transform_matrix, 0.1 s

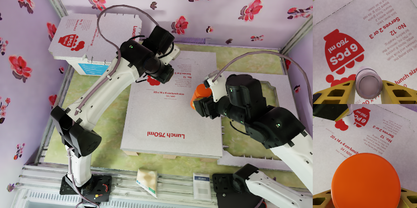R 265 -145 260, 63 39 -67, 52 -85 -1, 51. L 388 -17 227, 38 -31 -87, -64 -77 0, 24. Camera -6 10 803, 41 1 -91, -1 -100 -2
right matrix: 0.572 0.521 0.634 0.265 0.342 -0.854 0.393 -0.145 0.746 -0.008 -0.666 0.260; gripper: 0.051
left matrix: 0.669 -0.636 0.385 0.388 -0.553 -0.772 -0.314 -0.017 0.497 -0.002 -0.868 0.227; gripper: 0.024

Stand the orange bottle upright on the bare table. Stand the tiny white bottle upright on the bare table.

right matrix: 0.568 0.521 0.637 0.264 0.338 -0.853 0.397 -0.145 0.750 -0.010 -0.661 0.264; gripper: 0.042
left matrix: 0.669 -0.636 0.386 0.388 -0.554 -0.772 -0.312 -0.015 0.496 -0.006 -0.868 0.229; gripper: 0.014
